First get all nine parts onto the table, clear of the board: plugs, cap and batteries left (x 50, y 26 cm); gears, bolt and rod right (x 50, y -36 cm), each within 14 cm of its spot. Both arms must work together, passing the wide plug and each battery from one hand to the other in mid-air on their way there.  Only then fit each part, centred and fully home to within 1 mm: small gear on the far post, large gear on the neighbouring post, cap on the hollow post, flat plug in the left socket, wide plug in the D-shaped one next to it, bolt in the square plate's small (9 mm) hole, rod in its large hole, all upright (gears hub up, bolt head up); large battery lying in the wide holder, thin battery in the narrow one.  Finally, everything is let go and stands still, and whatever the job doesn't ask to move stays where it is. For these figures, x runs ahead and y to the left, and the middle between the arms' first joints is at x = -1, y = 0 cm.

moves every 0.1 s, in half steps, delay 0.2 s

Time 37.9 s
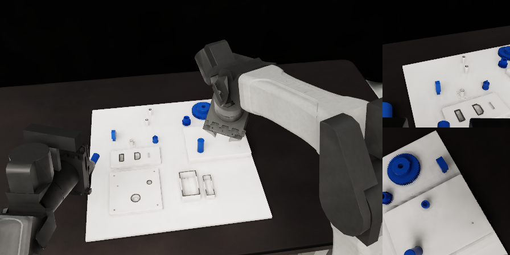C545 R521651391509581558595511469030 L451655374520529594598500479011

R526474544540482491500 L407488548506470501490
R527474542540480491500 L408490546506468501490
R525472541540480491500 L408492544506468499490
R522470547544476492500 L415498539504470499490
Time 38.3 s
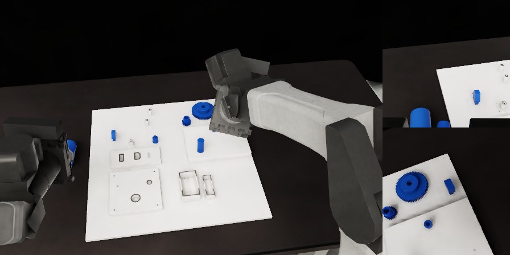C545 R524652398505570571598511482030 L436656382505528596600501495011

R521470551548472493500 L422504534504472499490
R521472553552468492500 L427506531504474501490
R522472553554468492500 L429508531504476501490
R518484554557466490500 L445522524504480501490
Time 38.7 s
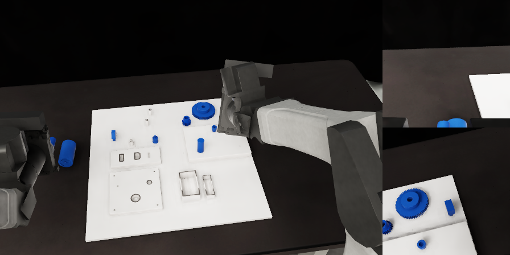C545 R528654404500558582600508495030 L425658387492527596600501508011

R514496556557466490500 L458534518506484501490
R506500542542474492500 L476526510504490501490
R501522527527480495500 L480526506504492499490
R495526513519486497500 L481518504506492499490
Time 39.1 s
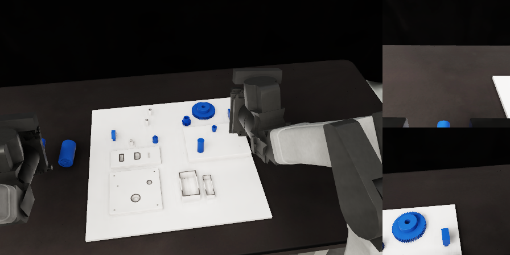C545 R532655411490538592599504510030 L418664391485528595599502515011

R497530507515490499500 L479520504506492501490
R502538500509494498500 L480526500502492500490
R505538495 L482524497502494500490
R507532493 L484520497502494500490
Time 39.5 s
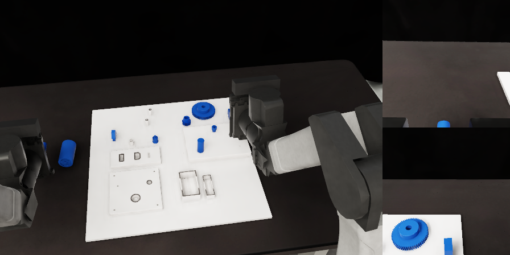C545 R531659415483529594599501517030 L417668392484526595599501516011

R507528493 L485518495
R510530492 L487520493
R510528492 L487518491
R510530490 L487520491
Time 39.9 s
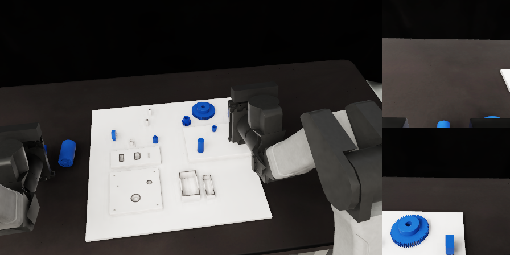C545 R531662416482527595598500518030 L417670393483525595599501517011

R510530488 L488524490
R509528487 L488524490
R510526488 L488520488496494499490
R510524488 L488514488498494500490
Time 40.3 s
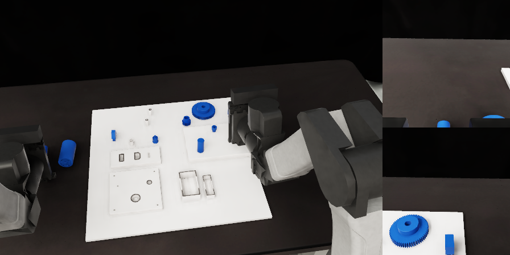C545 R531663416482526595598500518030 L417672393483524596599501517011

R510522488 L488510488
R510524488 L488512488
R511524486 L490516486496496499490
R509522487 L490516486494496499490
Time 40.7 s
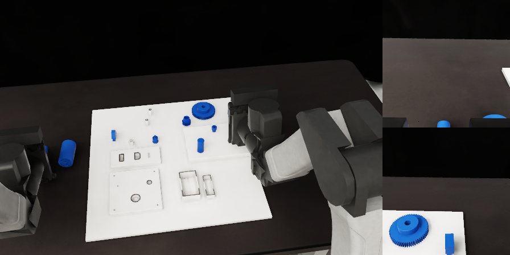C545 R531663416482526595598500518030 L417672394483523596598501517011

R503514493 L494516489494496499490
L497510493
L501508496
L503506496
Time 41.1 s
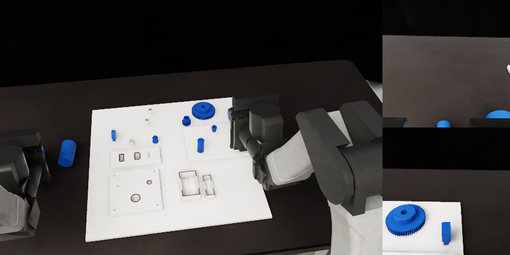C545 R532666414483528594598500518030 L415673392481524595598502519011

L502506498
L502506498
L502506498
L502504498
L502504498
L502504498
L502504498
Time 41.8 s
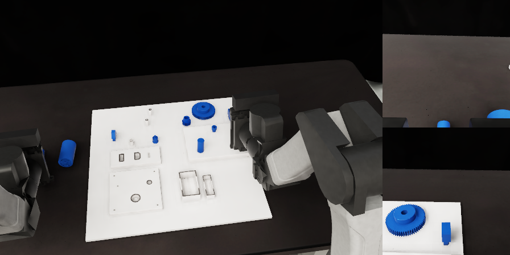C545 R532666414483528594598500518030 L415674392480525595598501520011

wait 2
L502502500500500500518
L500500500500500500518
R498492522500496500500 L500500500500500500517
R496484544498494500500
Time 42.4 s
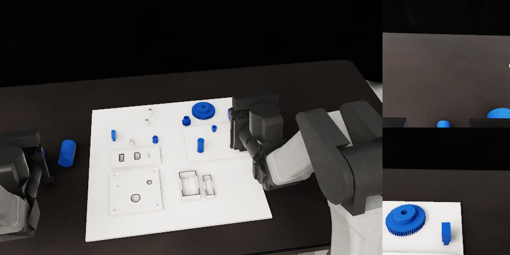C545 R532666414483528594598500518030 L415674392480525595598501520021

R492492566500494500500 L501488494
R490504571 L502478490
R493522546492498499500 L502476490
R494538529488498498500 L504456489
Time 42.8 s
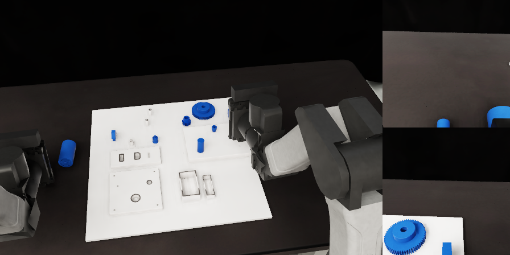C545 R531663420481525595598500520030 L415674392480526595598501520029

R497536524488498498500 L507444485
R497526526490500498500 L507438485506500501500
R501520518493500497500 L502434490508500501500
R504514511493500497500 L501440494508500501500
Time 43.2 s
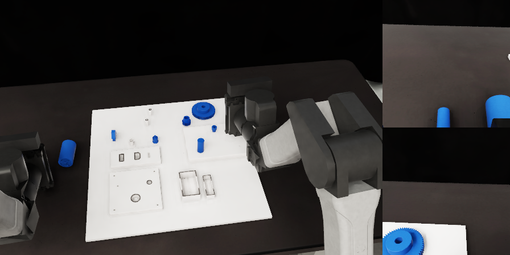C545 R529666427480525595598500521030 L416674388481529594598501520029

R505512507494500499500 L501450492508500501500
R502512509494500499500 L502456490506500501500
R502512509494500499500 L502456490506500501500
R504510509494500499500 L501450492508500501500
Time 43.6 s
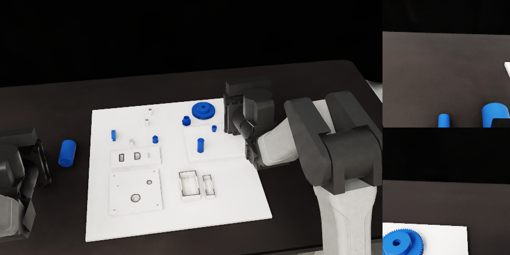C545 R529667428479526594598500521030 L416670387480528594598501520029

R504508509 L501448496510500502500
R504508509 L500454498510500502500
R504508509494502499500 L500462500508500501500
R503508507494502499500 L500466500508500501500
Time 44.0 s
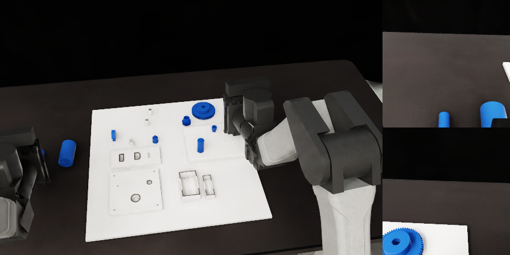C545 R529668429479526594598500521030 L416668385480529594598501520029

R503508505494502499500 L500466502508500501500
R504510501 L500464502508500501500
R504510499 L499466504508500501500
R502508498 L499476504506500501500
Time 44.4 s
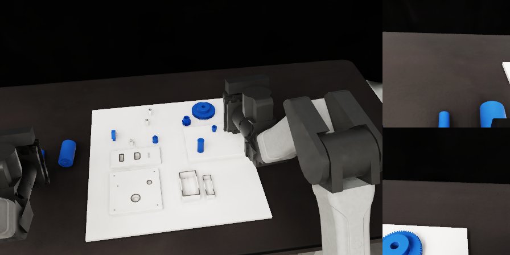C545 R529668430479527594598500521030 L416667385480529594598501520029

L500492502
hold
R500496502
R500496502
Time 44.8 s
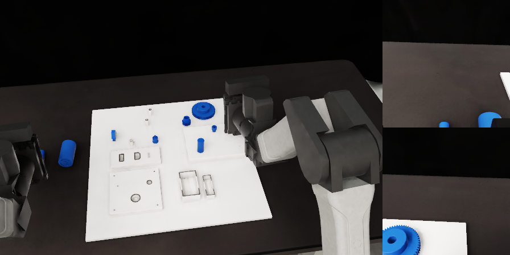C545 R529670429480529593598500521030 L416663385480525595598501520029

R498496502
R500496502
R500496502
R498496500
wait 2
R500498500500500500470
R502500500500500500470
R502500500500500500485
R502500500500500500491
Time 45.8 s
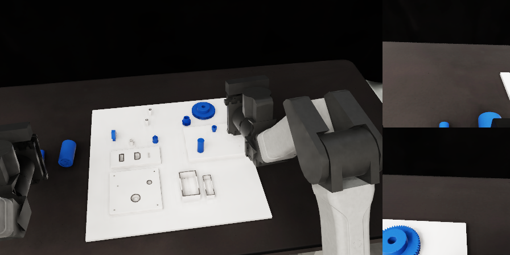C545 R529669429480529594598500521013 L416663385480525595598501520029

R502500500500500500491
R502500500500500500491
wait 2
R502494500
R502488500
R502472500
R500456500
R500412500
R498370498502496500491
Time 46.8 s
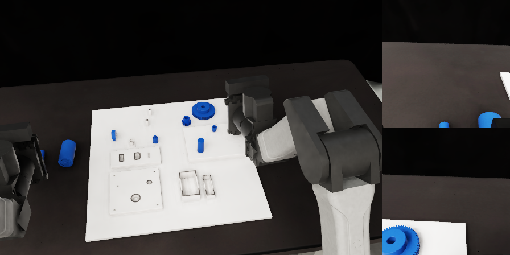C545 R530669430480529593598500521010 L416663385480525595598501520029

R480344478508492501491
R461340460513488505491
R435394423511482504491 L518472489489494494500
R416456394506478503491 L537444478476488489500
